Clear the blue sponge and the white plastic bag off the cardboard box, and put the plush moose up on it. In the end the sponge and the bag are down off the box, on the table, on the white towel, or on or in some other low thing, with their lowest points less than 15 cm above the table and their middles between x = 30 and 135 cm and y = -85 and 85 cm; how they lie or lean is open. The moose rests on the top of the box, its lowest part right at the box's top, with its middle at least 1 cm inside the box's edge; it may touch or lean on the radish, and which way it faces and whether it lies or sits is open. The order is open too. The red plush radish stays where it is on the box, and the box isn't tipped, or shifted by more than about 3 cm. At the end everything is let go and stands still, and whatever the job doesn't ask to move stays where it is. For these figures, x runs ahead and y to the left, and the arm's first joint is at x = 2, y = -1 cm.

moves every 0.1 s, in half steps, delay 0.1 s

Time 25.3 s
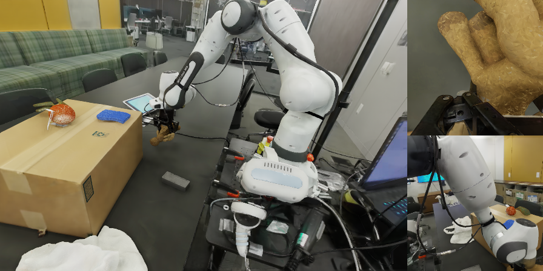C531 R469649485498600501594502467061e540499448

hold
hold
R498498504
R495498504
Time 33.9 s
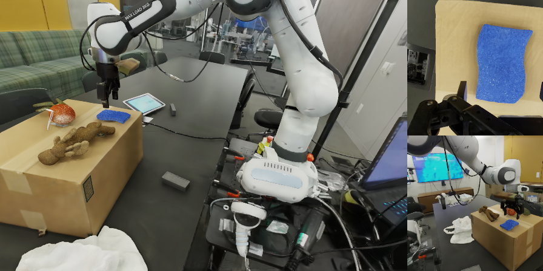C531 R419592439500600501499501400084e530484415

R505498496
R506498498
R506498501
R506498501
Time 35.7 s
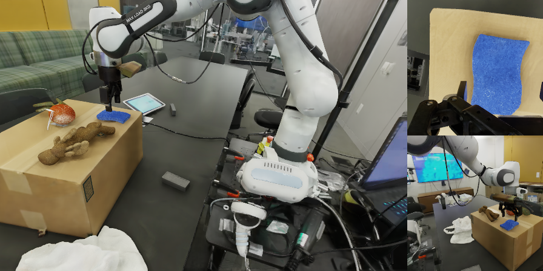C531 R423596438503600499501499400084e530484415

R490556503502498506500
R484552506502498506500
R481550508502500506500
R479538509502500506500
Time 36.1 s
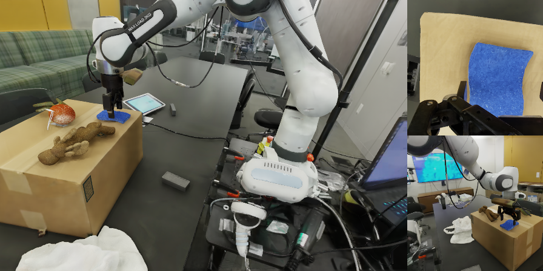C531 R424602437503600499502499400084e530485416

R478528511502500506500
R478520511504500507500
R478514511505500506500
R479514509504500505500
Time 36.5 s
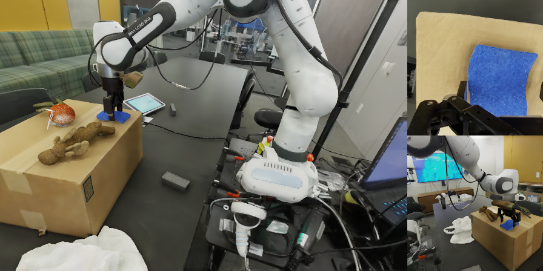C531 R424604437503600498502498400084e529486416

R479514509504500505500
R481514508
R484512508
R488506507
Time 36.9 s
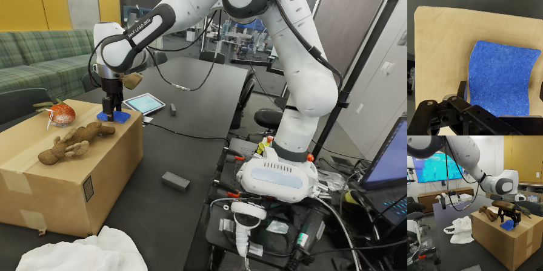C531 R423605437501600499502499400084e528487416

R491502508
R493498504
R497496500
hold
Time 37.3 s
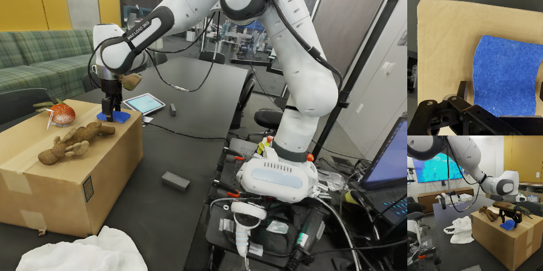C531 R421606438500600500503500400084e527488417

hold
R504500499
R506500501
R506500501
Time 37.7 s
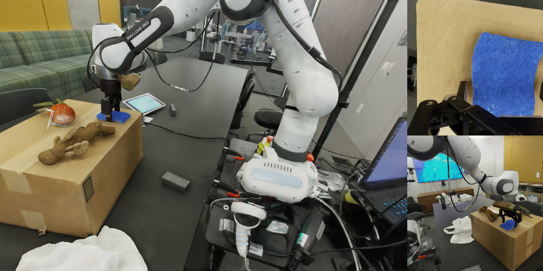C531 R421606438500600500503500400084e527488416

R504500499
R504500499
R504500499
R504500499
R504500499499500498460
R504498499500500500460
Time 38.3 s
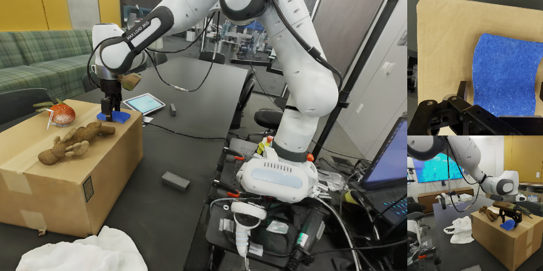C531 R421606438500600500502500400083e527488416

R502498499500500500460
R502498499500500500460
R502498499500500500460
R502498499500500500460
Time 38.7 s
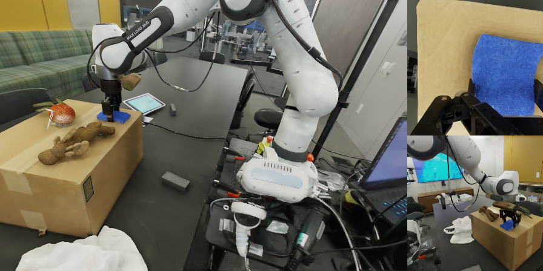C531 R421606438500600500502500400065e527488416

R502498499500500500460
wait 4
R502480499
R502460499
R502436499
R502416499
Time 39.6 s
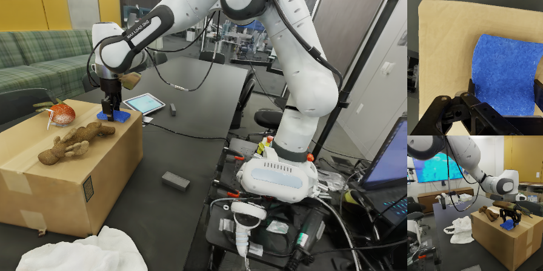C531 R422604438500600501502501400065e528487416

R500430497
R501454494
R501480494
R499498493
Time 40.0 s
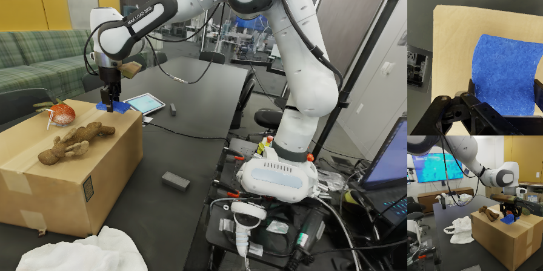C531 R422595439500600502502502400065e531483415

R499502493
R499502493
R499502493
R498502494
R499502496
hold
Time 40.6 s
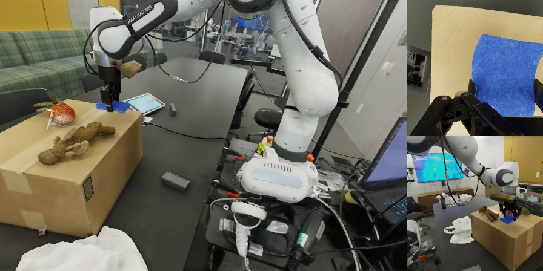C531 R422594438501600501502501400065e531483415

hold
hold
hold
hold
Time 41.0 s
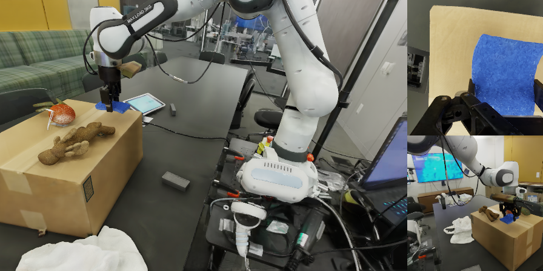C531 R422594438500600501502501400065e531483415

R530502511
R559502521500500500490
R606498537498504501490
R639490546501506504490
R666490552501506504490
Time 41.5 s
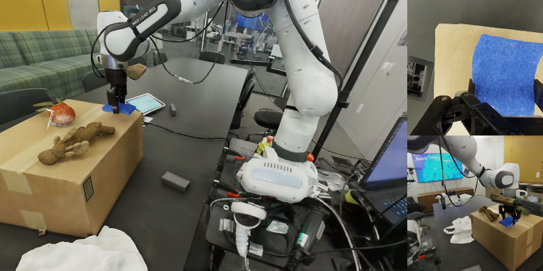C531 R429597441502600499500499400065e534480416

R681494550504508505490
R683516545504508505490
R678536542505508506490
R657570536504506507490
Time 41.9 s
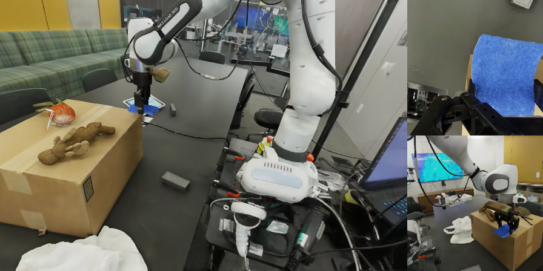C531 R453600450503600499496499400065e545471417

R639596533504504507490
R606624524502502506490
R578642519504500505490
R540658514504500505490
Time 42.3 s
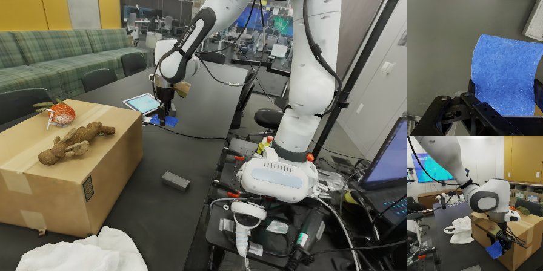C531 R474615454502600499493499400064e549470419

R515672511504498505490
R497680513504498505490
R489684515505496503490
R480672517505496503490
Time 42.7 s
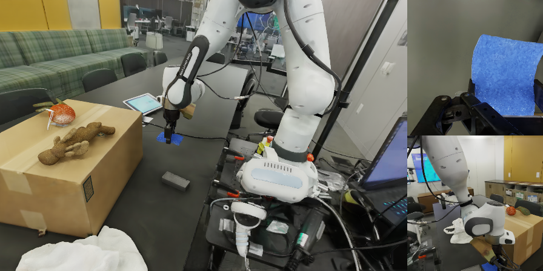C531 R480639453502600497491498400064e539480426

R475660520507494505490
R474632522507494505490
R475610523508494504490
R475582523508494504490
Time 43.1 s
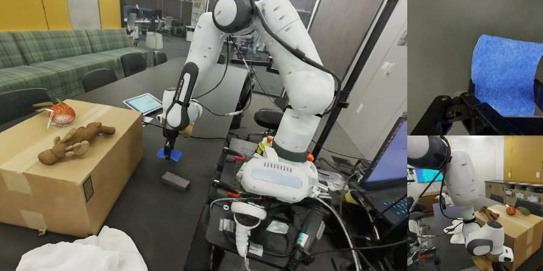C531 R480661453502600497491497400064e528497431

R475562520508494504490
R477538519507494505490
R480520519507496505490
R483508520507496505490
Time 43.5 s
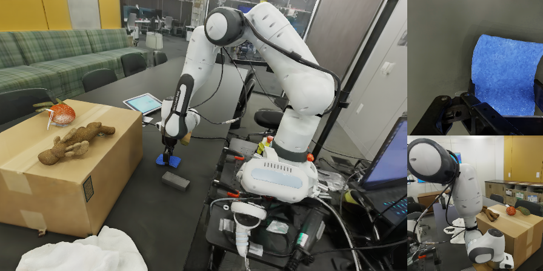C531 R480670453502600497491497400064e524505433

R484502518507496505490
R486500517507496505490
R487500516505496503490
R492502512505496503490
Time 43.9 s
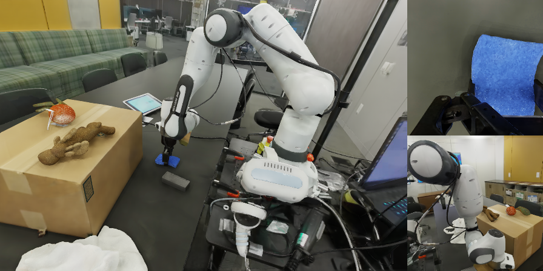C531 R478671455501600498492498400065e524506433

R495504507
R497504503
hold
hold
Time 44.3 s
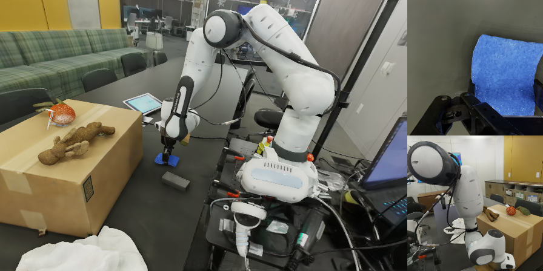C531 R478671456500600500494500400065e524507433

hold
hold
hold
hold
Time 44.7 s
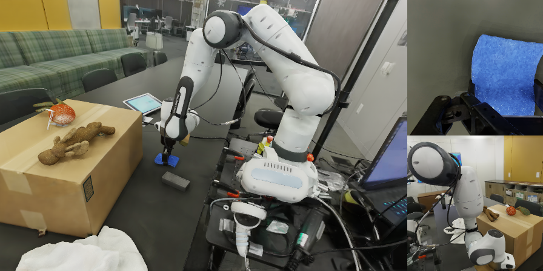C531 R477671456500600500494500400065e523507433

hold
R502498499499500498519
R502496499499500498519
R502496499499500498519
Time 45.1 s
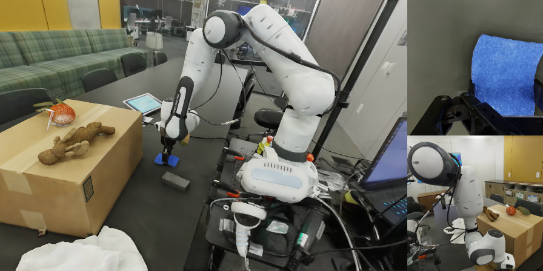C531 R477671456500600500493500400067e523507433

R502496499499500498513
R502476499
R502458499
R502422499
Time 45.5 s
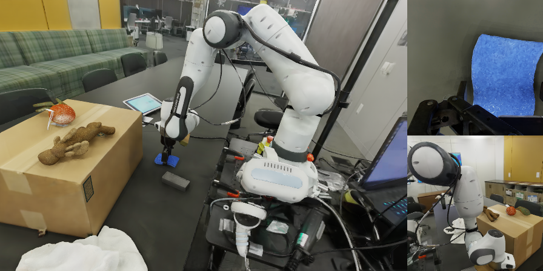C531 R477671456500600500493500400084e523507433

R507390496
R514360491
R520340486
R524344482
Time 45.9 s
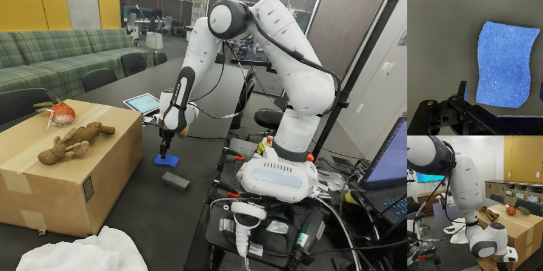C531 R474662458498600501493501400084e526500431

R527356480
R531400477
R531440477
R527472480
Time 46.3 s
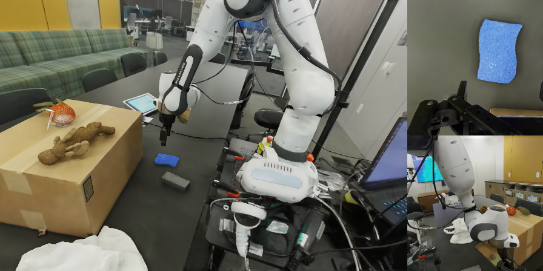C531 R474641458499600502493502400084e535484426

R523490481
R520494483
R514492489
R508490494
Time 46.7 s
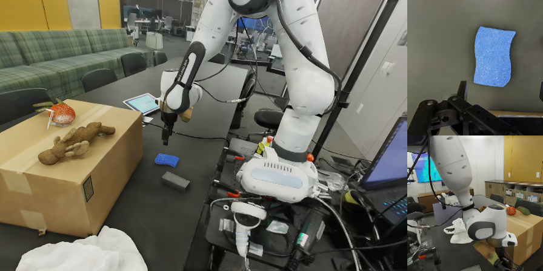C531 R477640456500600501493501400084e537482426

R500490497
R499492498
R499496498
hold
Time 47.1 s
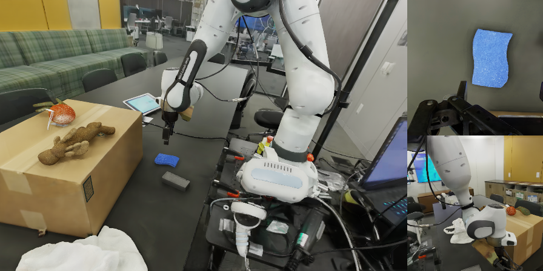C531 R477638456500600500493500400084e538481426

hold
R498504501
R498504501
R498504501
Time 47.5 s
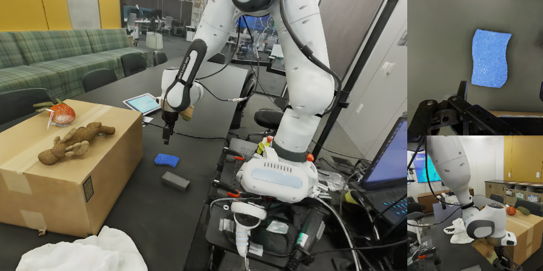C531 R478638456500600499493499400084e538481426

R498504501
R498504501
R498504501
R498504501
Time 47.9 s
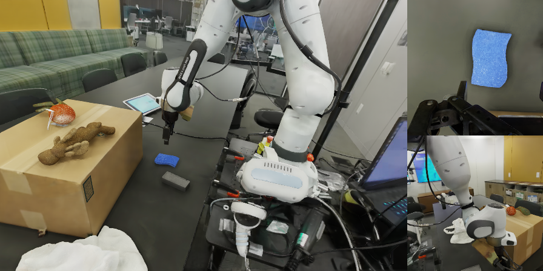C531 R478638456500600499493499400083e538481426

R498504501
R498504501
R498504501
R498504501
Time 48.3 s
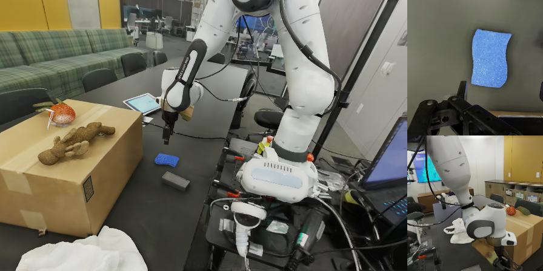C531 R478638456500600499493499400084e538481426

R498504501
R497502503
R497502503
R497502503
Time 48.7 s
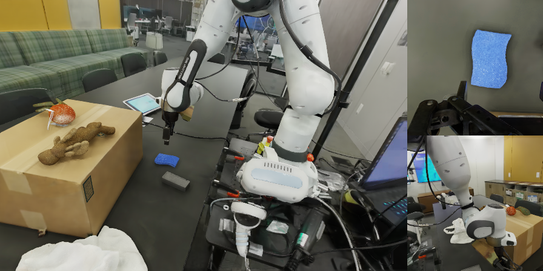C531 R478638455501600499493499400084e538481426

R497500503
R495500504
done
